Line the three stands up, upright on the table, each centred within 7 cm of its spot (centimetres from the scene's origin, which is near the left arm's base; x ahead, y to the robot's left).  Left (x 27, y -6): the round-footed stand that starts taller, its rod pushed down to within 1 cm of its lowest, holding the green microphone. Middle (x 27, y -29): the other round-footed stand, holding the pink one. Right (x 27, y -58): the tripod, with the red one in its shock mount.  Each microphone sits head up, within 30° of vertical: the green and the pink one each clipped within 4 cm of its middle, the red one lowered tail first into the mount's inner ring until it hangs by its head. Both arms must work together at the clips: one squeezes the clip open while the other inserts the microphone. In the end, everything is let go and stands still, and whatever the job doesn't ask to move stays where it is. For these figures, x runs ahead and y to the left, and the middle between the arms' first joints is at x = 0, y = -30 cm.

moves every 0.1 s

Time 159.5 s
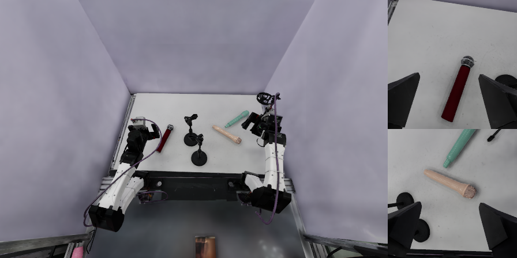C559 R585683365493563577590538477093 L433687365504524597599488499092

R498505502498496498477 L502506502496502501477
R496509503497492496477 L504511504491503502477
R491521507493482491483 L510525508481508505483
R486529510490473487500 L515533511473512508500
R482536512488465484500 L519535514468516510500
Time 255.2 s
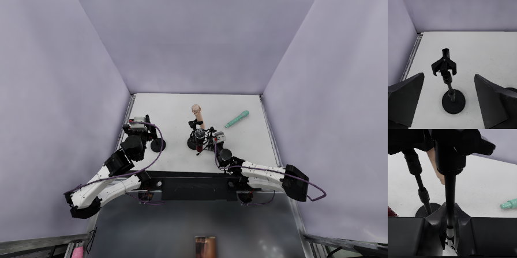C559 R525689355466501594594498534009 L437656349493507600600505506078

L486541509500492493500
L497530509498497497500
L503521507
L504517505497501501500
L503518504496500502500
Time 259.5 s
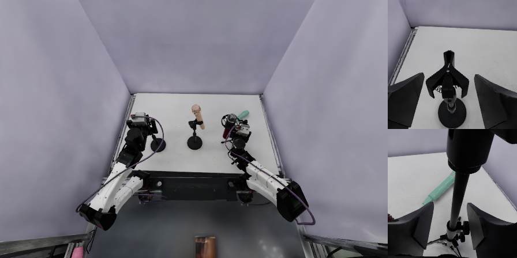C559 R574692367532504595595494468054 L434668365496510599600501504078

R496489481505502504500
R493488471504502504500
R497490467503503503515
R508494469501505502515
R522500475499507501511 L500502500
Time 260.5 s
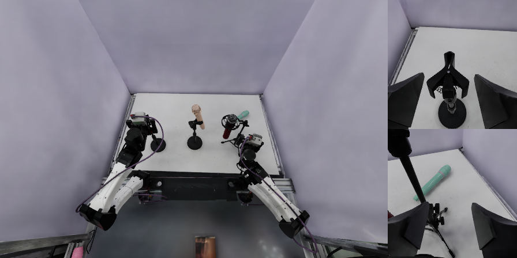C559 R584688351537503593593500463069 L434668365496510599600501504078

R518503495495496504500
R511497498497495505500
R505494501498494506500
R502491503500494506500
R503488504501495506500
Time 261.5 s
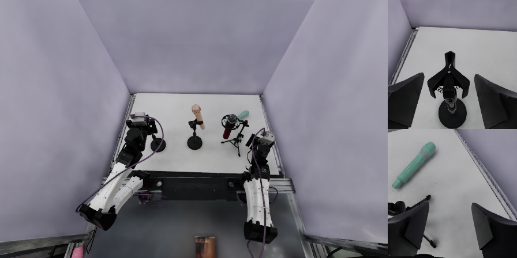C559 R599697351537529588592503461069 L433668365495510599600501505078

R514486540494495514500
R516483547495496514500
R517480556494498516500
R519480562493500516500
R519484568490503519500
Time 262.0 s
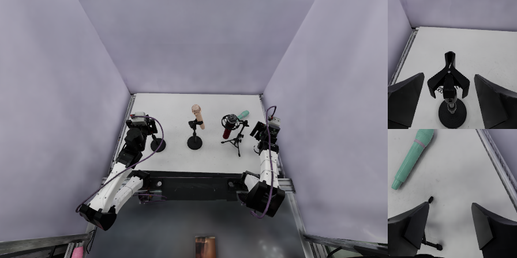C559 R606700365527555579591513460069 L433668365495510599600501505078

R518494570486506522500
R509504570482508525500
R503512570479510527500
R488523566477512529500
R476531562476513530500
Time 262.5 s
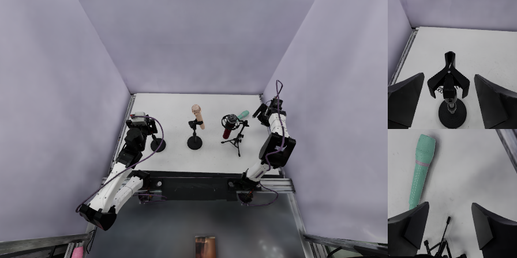C559 R612707394512580559580527447069 L433668365495510599600501505078

R463536555476513530500
R457538550476514530500
R460531538480513525500
R464524528483511521500
R474510512489508514500
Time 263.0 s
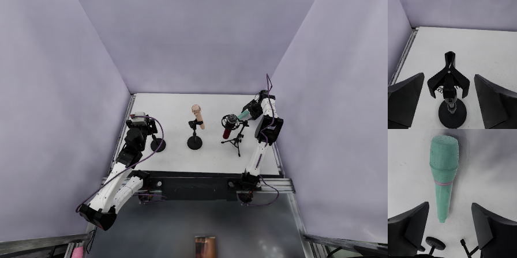C559 R599726416487594532561532428069 L433668365495510599600501505078

R484498506494506508500
R491492501498504504500
R495490504501503501500
R497492506
R498493507
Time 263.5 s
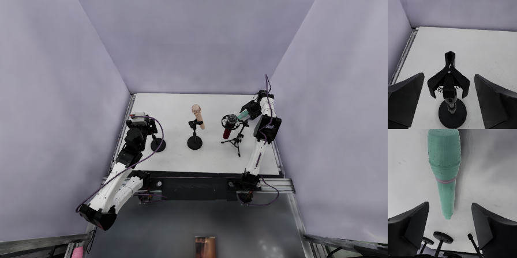C559 R597726415484595527557531424069 L433668365495510599600501505078

R498493507
R498493507
R498493506
R499493506
R500494505
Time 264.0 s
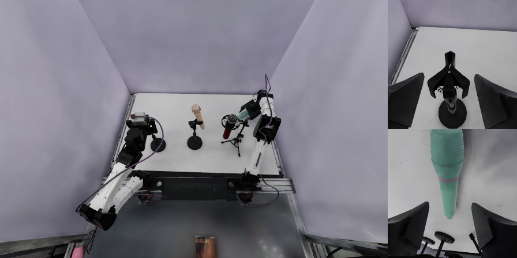C559 R596726415484595527556532424069 L433668365495510599600501505078

R502494505
R502496503
R502497502
R501498501
R501499500
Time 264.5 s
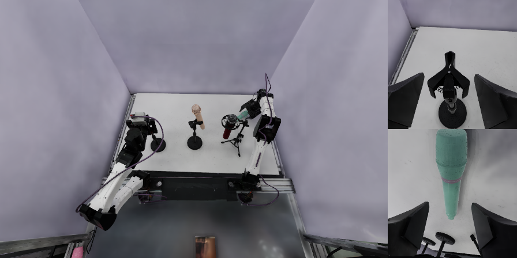C559 R596725417484594529556533424069 L433668365495510599600501505078

hold
hold
hold
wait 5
R499504501 L500500500500500500460
R498509503 L500500499500500500460
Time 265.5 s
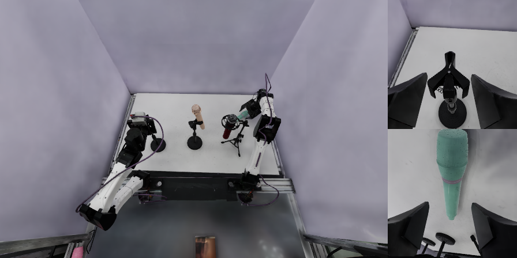C559 R596725417484594530556533424069 L433667365495509599600501505058

R496520506 L500500499500501500460
R494531508 L500502499499501500460
R492540508 L500503500499501500460
R491546508497500501500 L501504500499501500469
R492545507496500501500 L501503498499501500475
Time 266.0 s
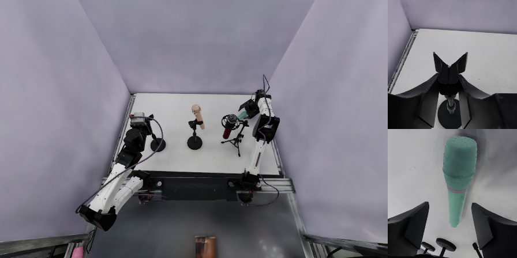C559 R595729421485593533557536426069 L433666364495508600600500505025

R494543504495501501500 L501503497499501500475
R496535500495501501500 L501505495499501500475
R497527499496501501500 L502506492
R497524497496500501500 L501508491
R497523496495500501500 L501508491
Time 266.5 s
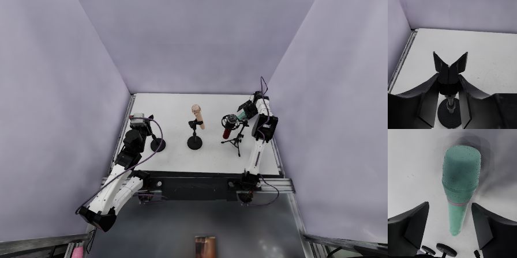C559 R594733422485593534556536426069 L433667363496508600600500504025

R497523495495500501500 L501507494
R497523495495500501500 L500507497
R497521495495500501500 L500506498
R497516495496500501500 L500505499
R499507497 L500505499
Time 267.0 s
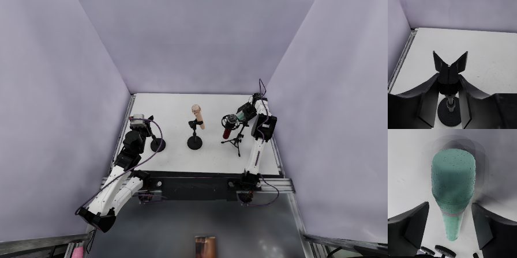C559 R594738421484594530556534424069 L434667362496508600600500504025

R499503499 L500506499
R499502499 L500505499
R499502499 L500505499
R499502498 L500505500
R499502498 L500504500
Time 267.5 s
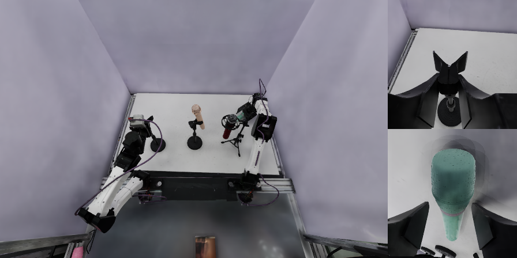C559 R594738421484594530556534424069 L433667361496507600600500504025

R499502499 L500503500
R499502499 L500503500
R499502499 L500503500
R499502499 L500503500
R499502499 L500503500
R499502499 L500503500
R500502499 L500503500
R500502499 L500503500
R500502499 L500503500
R500502499 L500503500
R500502499 L500503500
R500502499 L500502500
R500502499 L500503500
R500502499 L500502500
R500502499 L500502500
R500501500500500500460 L500505499498500501490
R500499501500500500460 L499508498497500502490
R500498501500500500460 L498519496494500503490
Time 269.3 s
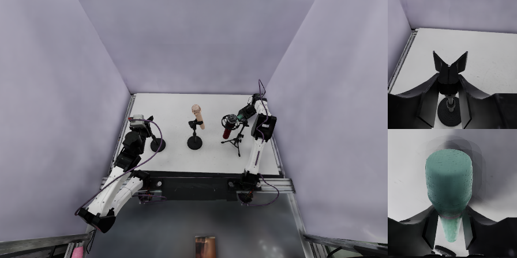C559 R593740421483594529556533424037 L433667361496507600600500504025

R501494502501500500464 L498529494491500504490
R501494502501500500465 L497540492487500506490
R501494503502500500465 L497551491483501508490
R502491503 L496560490479501509490
R501488503 L495571488475501511490
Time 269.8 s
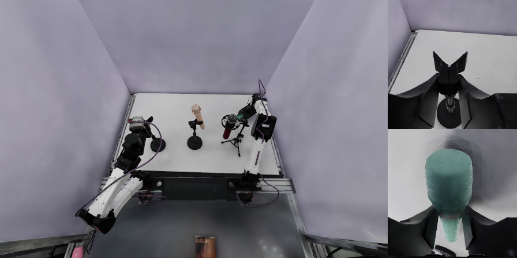C559 R593740421483594529556533424036 L433667361496505600600499504025

R501477502 L494580486471500513490
R502467503 L493588483468501514490
R502460504 L492590481466500515490
R503457504503500499490 L492591480465501516490
R503465503503500499490 L491584480467500515490
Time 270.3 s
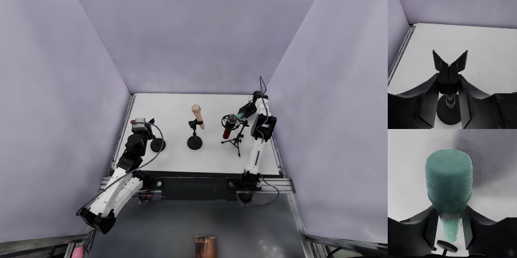C559 R593733421483594528556533424036 L433674361496509600600499504025

R502475501 L491580479468501515490
R502482500 L491576480469501515490
R503484501 L491573480469501515490
R504484504504501499490 L491571480470501515490
R504484505505501499490 L491570480470501515490
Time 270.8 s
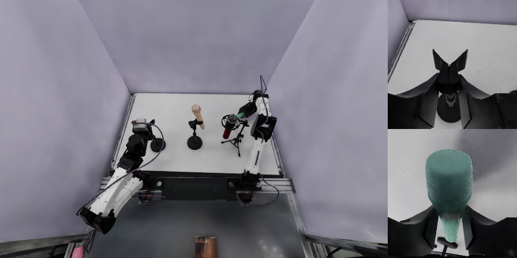C559 R593732420483595526556531423036 L433676361496511599600500504025

R504484505505501499490 L491570480470501515490
R504484505505501499490 L491570480470501515490
R504485505504501499490 L491569480471501515490
R503485505504500499490 L491569480471501515490
R503485505504500499490 L491569480471501515490
R502488503503500500490 L491569480471501515490
R502491501 L491569480471501515490
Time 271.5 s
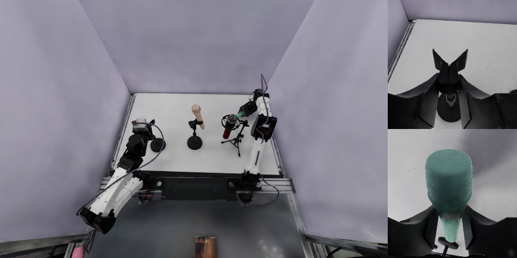C559 R593729421484594529556533424036 L433676361496511599600500504025

R501495501 L491569480471501515490
L491569480471501515490
R499503499 L491569480471501515490
R499505497 L491569480471501515490
R499505497 L491569480471501515490
R499505497 L491569480471501515490
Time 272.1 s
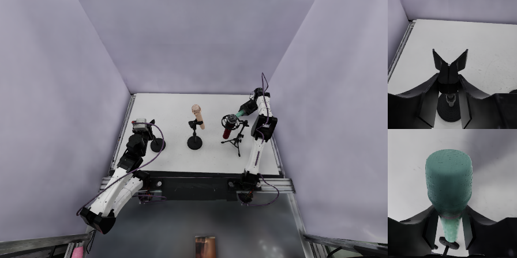C559 R593727422484594531556534425036 L433676361496511599600500504025

R499505497 L491569480471501515490
R499505498 L491569480471501515490
R499505499 L491569480471501515490
R499505499 L491569480471501515490
R500504499 L491568480471501515490
R500504499 L491569480471501515490
R500504499 L491569480471501515490
R500504499 L491569480471501515490
R500504499 L491569480471501515490
R500504499 L491568480471501515490
R500504499 L491572480470501515490
R500504499 L491576479470501515490
R500504499 L491585478469501515490
R500504499 L490593476468501515490
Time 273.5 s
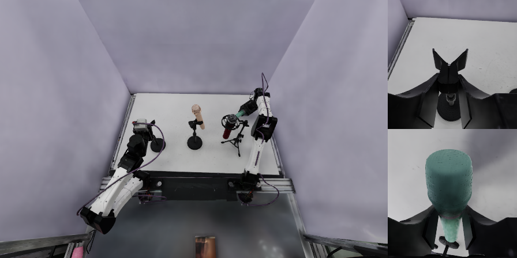C559 R593727422484594530556534424036 L434679361496513599600500504025

R499504499 L489598475467501514490
R500503499 L489598473467501514490
R500503499 L488596472468501514490
R500503500 L488595471468502514490
R500502500 L488588471469502514490
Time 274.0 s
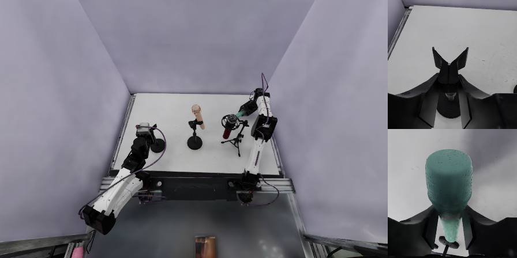C559 R593728422484594530556534424036 L433689360496517599600500504025

L488585471469502514490
L489582472468502514490
L490581472468502515490
L491568477473502513490
L493555482478502511490
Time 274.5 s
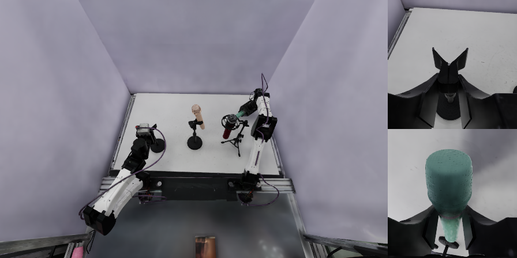C559 R593728422483594529556533424036 L433689361496515599600499504025

L494536490487501507490
L498518497495501504490
L499509499500501503490
L500500502505500502490
L500500502505500502490
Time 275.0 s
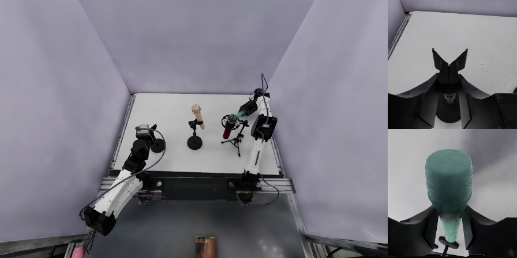C559 R593728422483594529556533424036 L433689361497512599600499504025

L499498502505500501490
L499499502503500502490
hold
hold
hold
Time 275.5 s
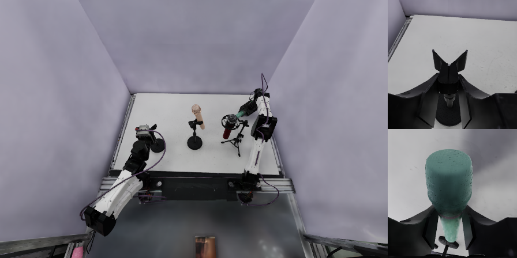C559 R593728421483594529556533424036 L433689361496508600600498504025

hold
R497493499503498498490 L499500500
R493488497504496497490 L499500499500500501490
R484472492510491494490 L499499498
R479451489516486490490 L499499498
R470427490525481486490 L499499498
R465411495532478483490 L499499498
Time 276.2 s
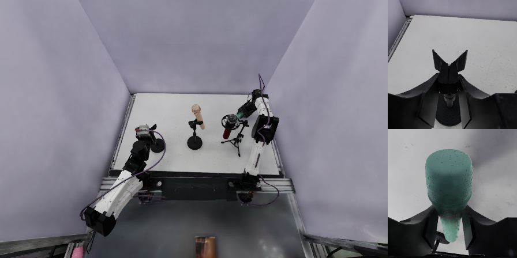C559 R586721415484593533566535433036 L433689361496508600600498504025

R463409495535477482490
R463415493534476482490
R464421491532477482490
R463423490532477482490
R461422489532479482490
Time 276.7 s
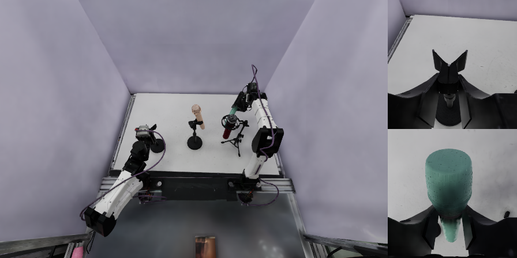C559 R570691409484579560587540471036 L433689360497508600600498504025

R459420489533479483490
R458418490534481484490
R458419491534483486490
R457421492534486487490
R456421493534487489490
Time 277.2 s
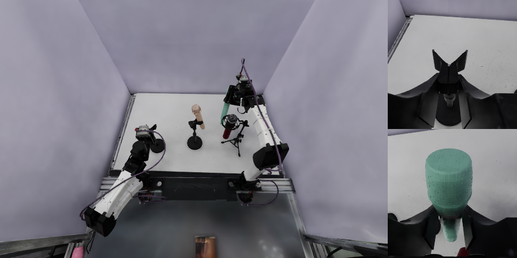C559 R551664403476557578595529508036 L433689360497508600600499504025

R453419495535490490490
R452413496537492492490
R450407499540496494490
R448403499541499496490
R446405500542503497490
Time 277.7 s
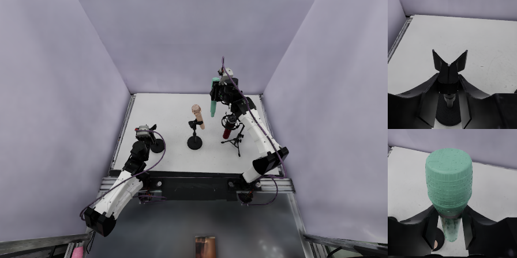C559 R527643400466532589594512531036 L433689360497508600600499504025

R445409502542506498490
R440423507540510498490
R436439512537513497490
R433457513532516497490
R433467510529517497490
